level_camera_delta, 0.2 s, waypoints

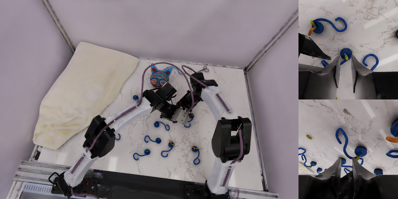R 161 804 328, -29 96 6, 68 25 -69, 20. L 141 792 277, 68 69 -26, -51 19 -84, 20. Camera 864, 1 90 44, 100 -1 0

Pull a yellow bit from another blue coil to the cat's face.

R496505499501499501501 L502510500499502499499
